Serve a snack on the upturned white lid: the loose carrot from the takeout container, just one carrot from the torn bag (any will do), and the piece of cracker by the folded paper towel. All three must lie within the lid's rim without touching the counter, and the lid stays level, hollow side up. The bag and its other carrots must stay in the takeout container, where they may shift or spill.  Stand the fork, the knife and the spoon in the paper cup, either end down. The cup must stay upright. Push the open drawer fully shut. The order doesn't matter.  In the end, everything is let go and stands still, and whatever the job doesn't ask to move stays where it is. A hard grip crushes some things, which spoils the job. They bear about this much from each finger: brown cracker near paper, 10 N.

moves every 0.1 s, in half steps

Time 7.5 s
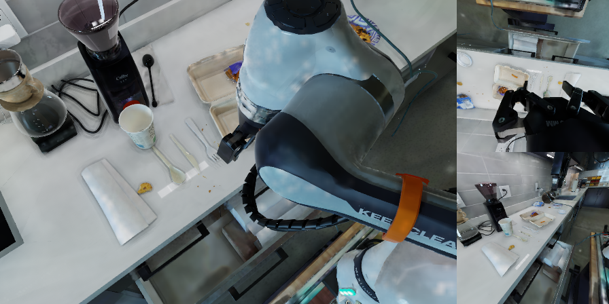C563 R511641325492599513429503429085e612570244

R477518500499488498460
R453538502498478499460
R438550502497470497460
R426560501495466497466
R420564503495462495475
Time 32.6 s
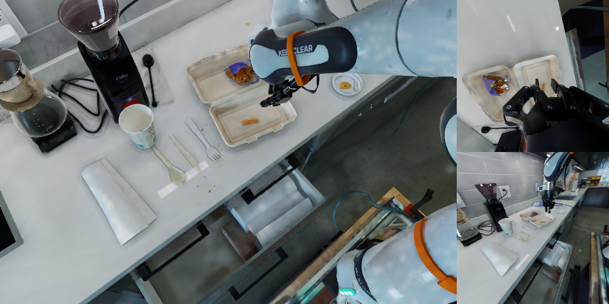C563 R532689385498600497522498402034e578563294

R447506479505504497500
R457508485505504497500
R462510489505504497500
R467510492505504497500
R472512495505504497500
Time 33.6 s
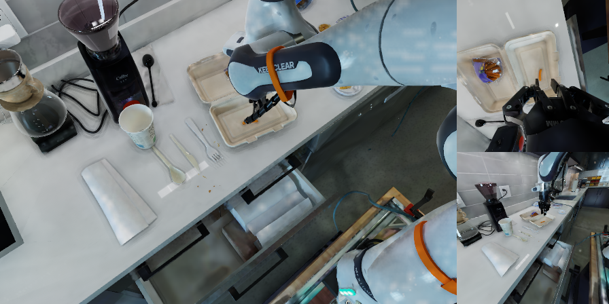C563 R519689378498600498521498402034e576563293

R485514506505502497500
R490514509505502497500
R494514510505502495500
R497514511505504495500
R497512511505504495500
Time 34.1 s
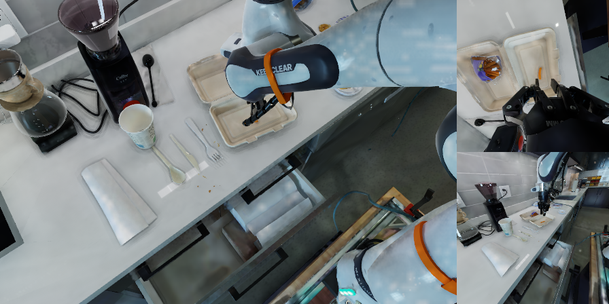C563 R518689378498600498521499402034e575564293

R497512511503504497500
R496510509
R498508509
R498504507
R500500506
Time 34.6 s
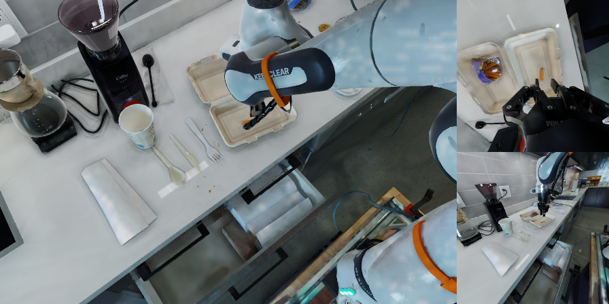C563 R518691379500600500519500402034e574564294

R499496504
R499496502
hold
hold
hold
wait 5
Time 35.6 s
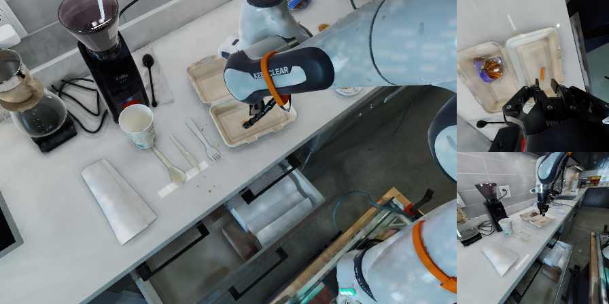C563 R517691380499600500519500402034e574564294

R503526497499498498485
R503548495499496498485
R501556496499494498487
R501560498502494499500
R500554500502494501500
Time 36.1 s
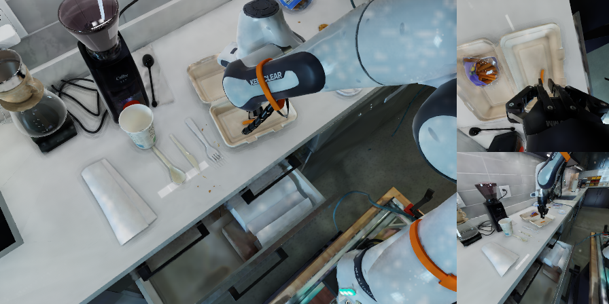C563 R517698379501600498520498402019e572566298

R501546502502494501500
R502536501503494503500
R502528501503494503500
R502524499503494503500
R502518499503494503500
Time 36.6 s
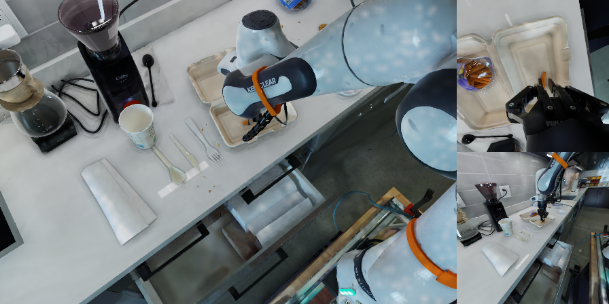C563 R517704379501600498521498402019e569567301

R502518499503494503500
R502518499503494503500
R502516499503494503500
R500514500503494503500
R500510500503496503500
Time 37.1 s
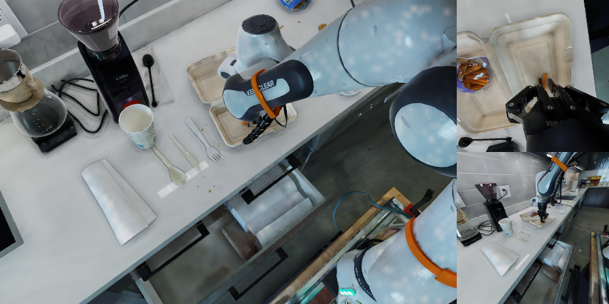C563 R517706379501600499522498402019e568568302

R500506500
R500504500
hold
hold
R502502499502496501481
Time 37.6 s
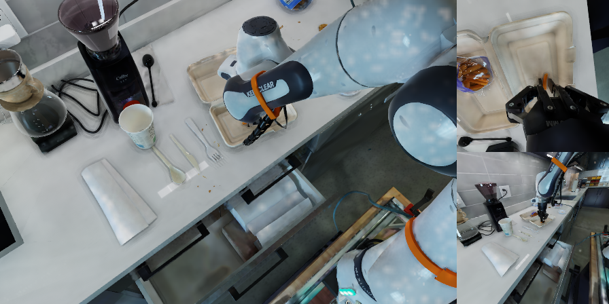C563 R517707379501600499522499402019e568568303

R501502498502498501481
R503500497500498500483
R503500497500498500491
R503500495500500500491
R503500495500500500491
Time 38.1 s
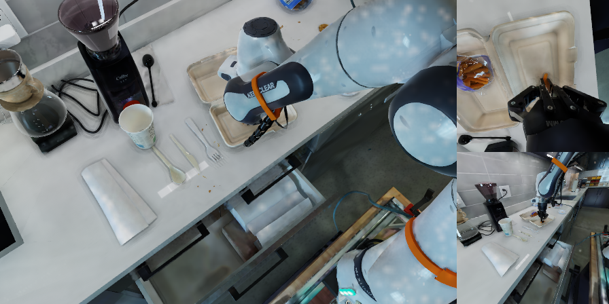C563 R517707379500600500524500403009e568568302

R503500495
R503500497
R503500497
hold
hold
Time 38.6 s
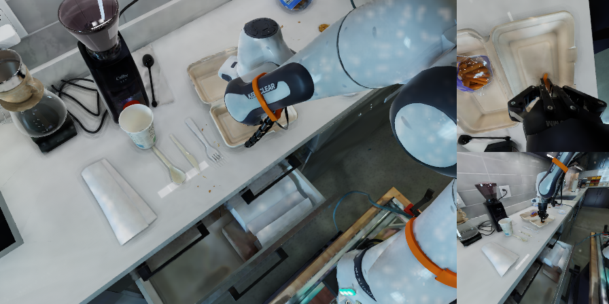C563 R517707379500600500524500403009e568568302

hold
hold
hold
hold
R505456503
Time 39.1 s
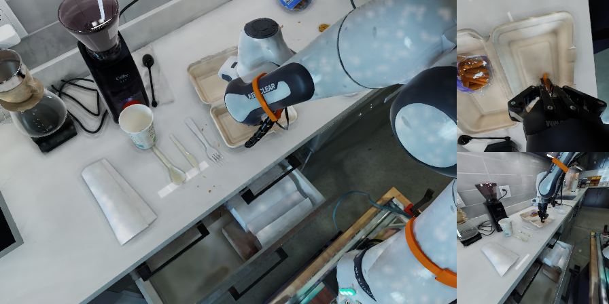C563 R518707379500600500523500403009e569567301

R512414505
R541388522
R564372539
R581398549
R589430553
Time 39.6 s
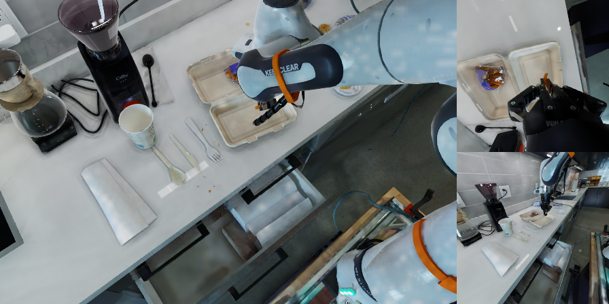C563 R525693382500600500523501403009e576564295

R586458549
R581480549
R579488549
R578490552
R579490555
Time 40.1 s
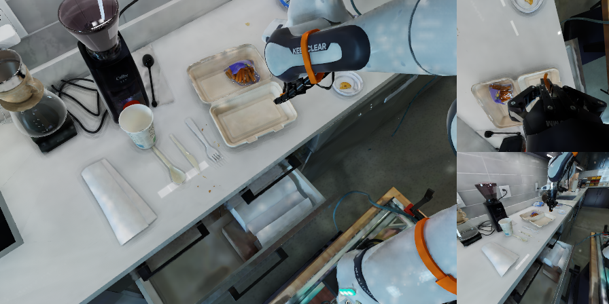C563 R544689391500600501523501403009e580563294

R580490557
R578492560
R577494562
R577496564
R575496565
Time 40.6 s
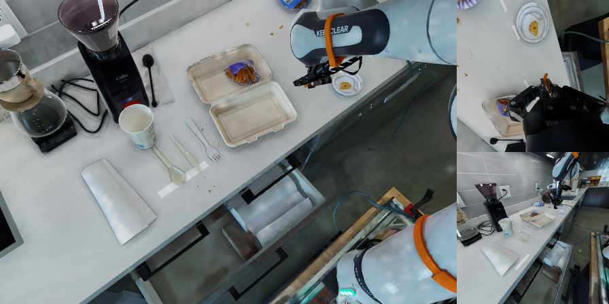C563 R561688399500600501523501403009e582564296

R575502565
R573506565
R573508565
R571518566
R570524566
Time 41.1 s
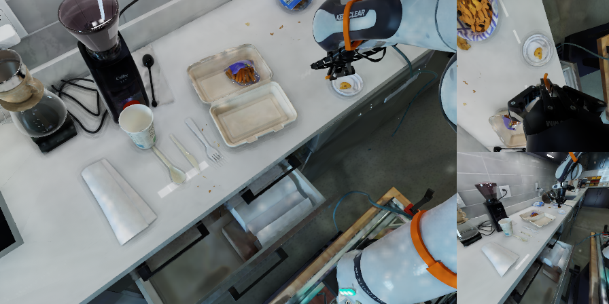C563 R578690407501600501524501403009e583565302

R563528564
R544522555
R532524551
R525522547
R523520546
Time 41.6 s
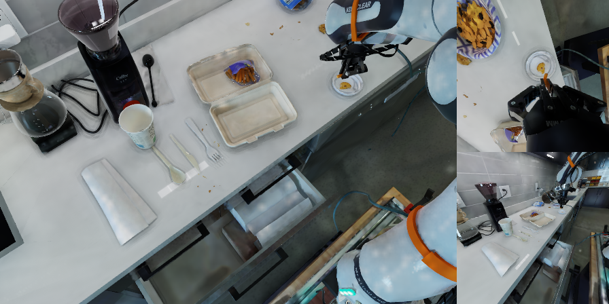C563 R587694412501600499524499403009e584568309

R520518544
R518516543
R513514542
R510512539
R510510539
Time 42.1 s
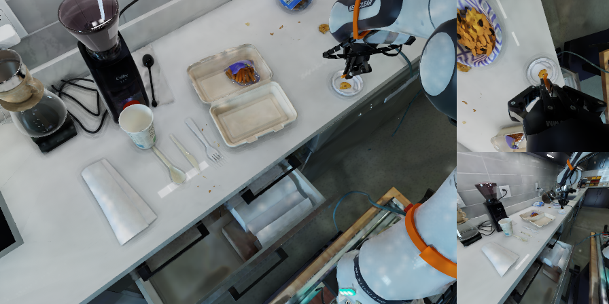C563 R592697414501600499524499403009e584570313

R510510537
R510508537
R505506536
R501504533
R498502530
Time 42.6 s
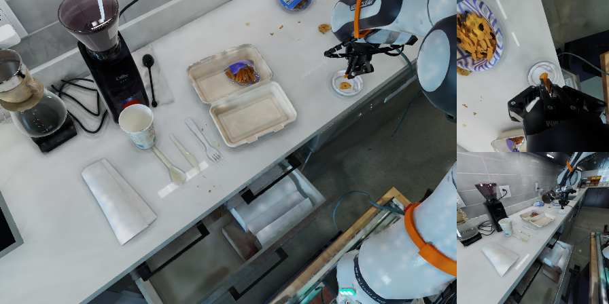C563 R594699415501600499524498403009e584571315

R495500528
R495500528
R495498528
R496500524
R498502517
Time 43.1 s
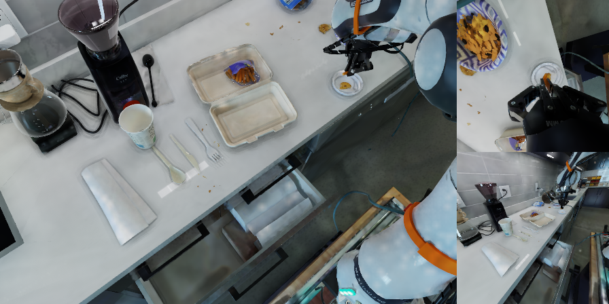C563 R593698418500600500523500403009e584572316

R496502509
R497502503
hold
R497498497
R499498496
